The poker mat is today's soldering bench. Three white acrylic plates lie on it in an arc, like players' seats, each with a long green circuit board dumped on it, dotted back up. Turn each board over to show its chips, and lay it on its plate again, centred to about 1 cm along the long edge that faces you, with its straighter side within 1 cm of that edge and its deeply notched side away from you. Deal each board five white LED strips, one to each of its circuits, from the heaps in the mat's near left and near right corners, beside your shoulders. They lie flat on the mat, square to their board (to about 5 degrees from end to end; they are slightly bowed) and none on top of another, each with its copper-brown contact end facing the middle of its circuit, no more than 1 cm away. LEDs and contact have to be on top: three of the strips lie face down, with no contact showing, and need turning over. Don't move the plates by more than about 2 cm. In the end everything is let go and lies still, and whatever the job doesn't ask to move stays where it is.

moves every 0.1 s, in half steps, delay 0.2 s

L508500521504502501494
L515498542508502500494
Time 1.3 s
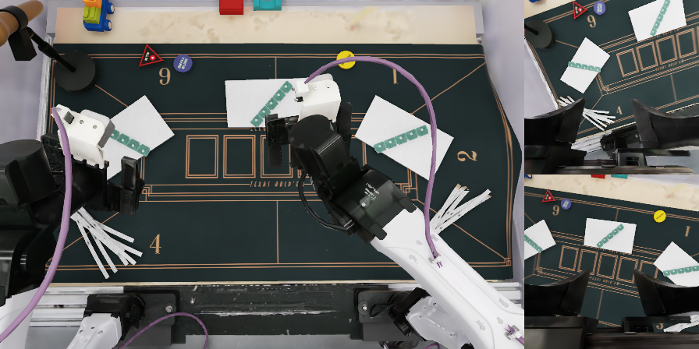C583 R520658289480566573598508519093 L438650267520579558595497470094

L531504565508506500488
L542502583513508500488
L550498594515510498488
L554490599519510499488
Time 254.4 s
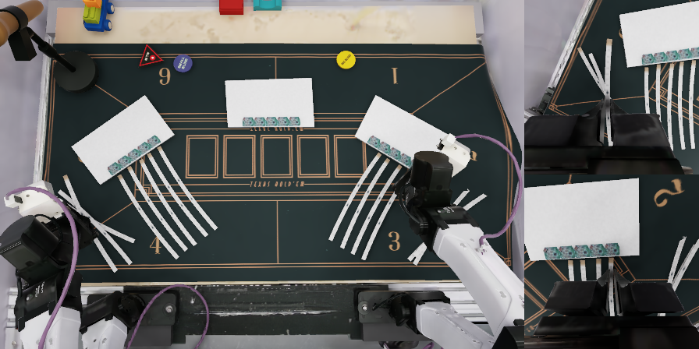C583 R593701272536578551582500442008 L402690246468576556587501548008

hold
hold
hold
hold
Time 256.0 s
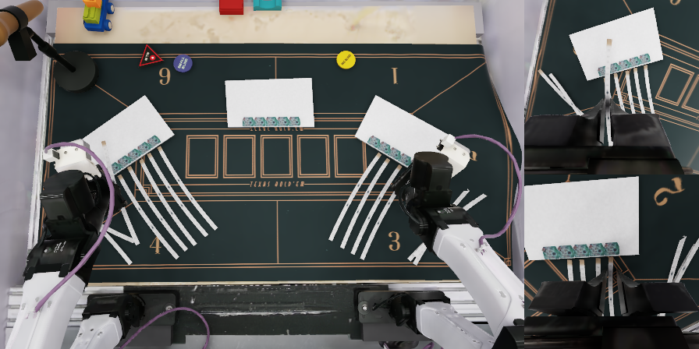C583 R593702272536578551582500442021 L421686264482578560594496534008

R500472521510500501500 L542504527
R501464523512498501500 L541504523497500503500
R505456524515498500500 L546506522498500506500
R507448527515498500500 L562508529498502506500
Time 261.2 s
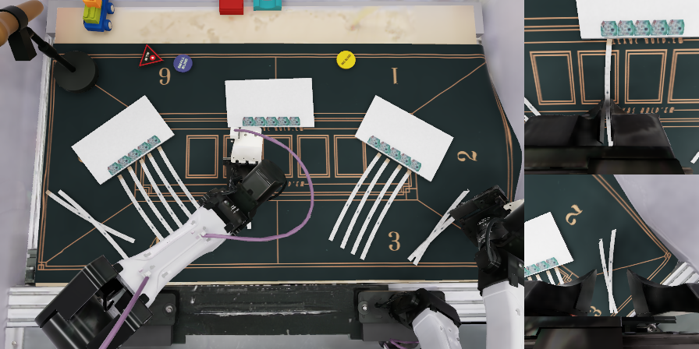C583 R623689249549577541564501423064 L493701275500579562600500500009

R505518512515506490488
R505526512513506491488 L504496501
R502530513510504495488 L505490504503500497500
R503522520507502496488 L510480507504500495500
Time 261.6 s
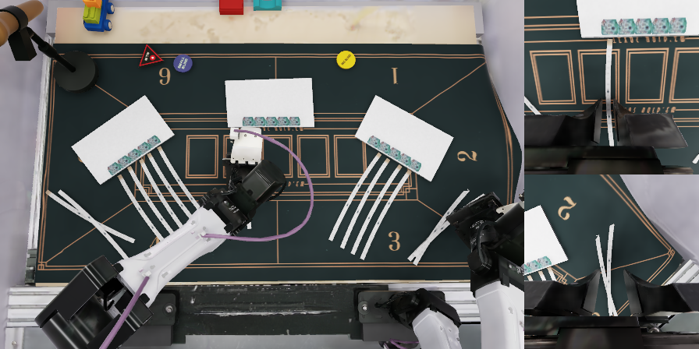C583 R623693247549577540563500422051 L493701275500579561600500499021

R503522520502502499488 L513468512507500492500
R503514518503502497488 L513454518509500490500
R504506516503502497488 L512440524512500487500
R504502514506502495489 L486430533512496487500
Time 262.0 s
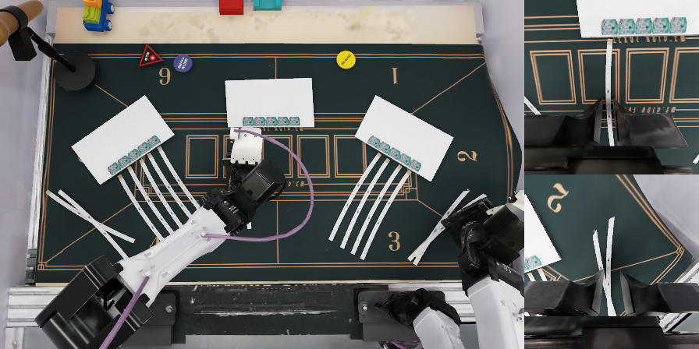C583 R622699246549578539562500422034 L493701275500579561600500499021

R506502514506502495494 L461422541512492487500
R504502514506502495500 L458432538510492488500
R503502511505502497500 L439450530504490493540
R503500511505502497500 L432468518499492496540
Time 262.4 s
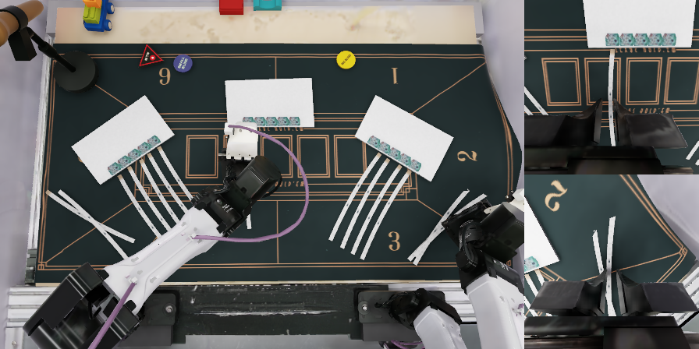C583 R622701247549578539562500422020 L490695279501576565600498501021

R503500511 L419474514497490497533
R503500511 L438474511499492496507
R503500511 L441468510501492496500
R502500509 L440468507502492494500
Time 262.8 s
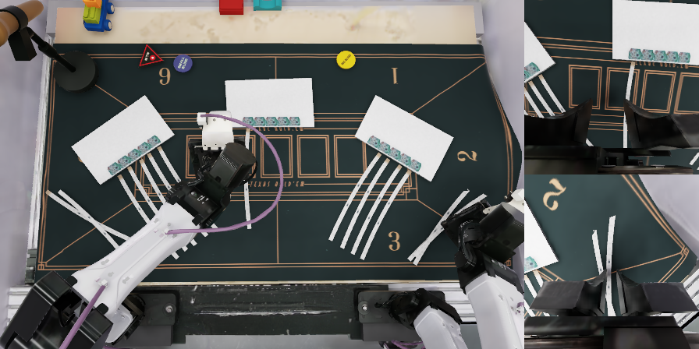C583 R622702247549578539562500422020 L479693282496577564600498509063

R502500509502502499500 L419470506499490496500
R502500509 L438472507502492494500
R502498509 L439472503502492494500
R502498509 L438474497501492496500
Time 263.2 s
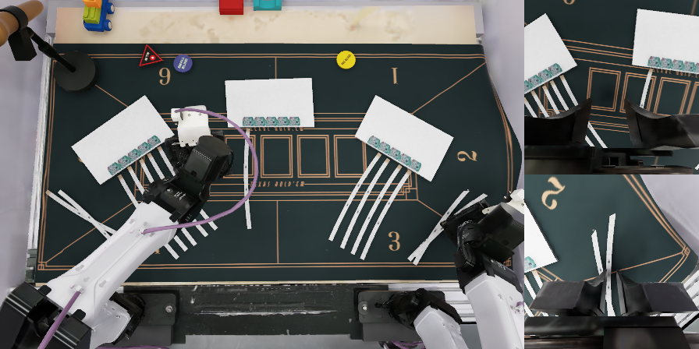C583 R622702246549578539562500422020 L468691284491577563599498515065

R502498509 L420474495501488496500
R502498509 L438474499501490496500
R502496509 L441474495502492494500
R502496509 L438478490502492494500
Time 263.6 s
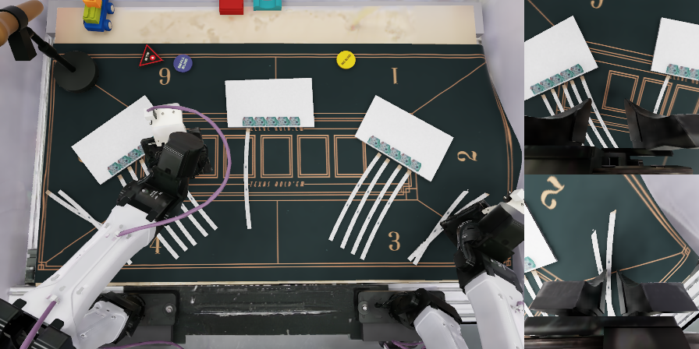C583 R622702247549578539562500422020 L456690283487577562597499522065

R500496506 L419480485501488496500
R501498504 L441478489501492496500
R501498504 L444478486503492497500
R501498502 L443482481501492496500
